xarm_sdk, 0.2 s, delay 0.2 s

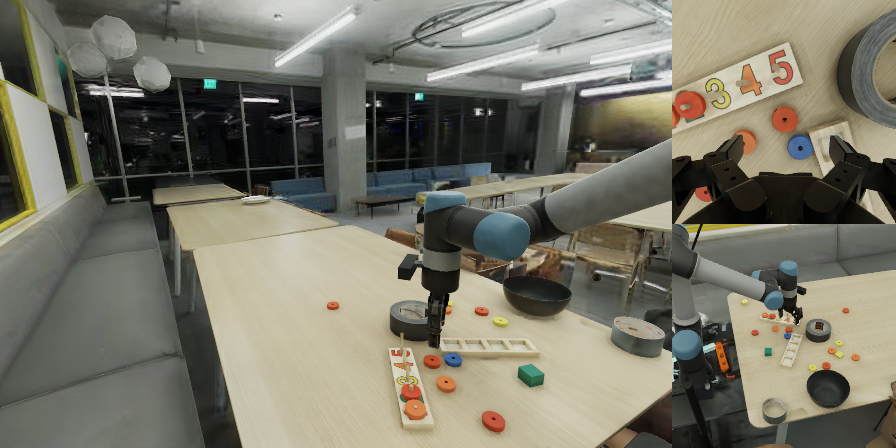R 487 -31 78, 1 0 -100, 35 -94 0, 85. Camera 195 563 477, 68 -69 -24, -72 -70 -3
arm.set_servo_cartesian([486.6, -31.1, 77.7, -180.0, -0.5, 20.5])
arm.set_gripper_position(849)

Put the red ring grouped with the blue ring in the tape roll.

arm.set_servo_cartesian([487.9, -28.6, 55.1, -179.8, -0.1, 25.3])
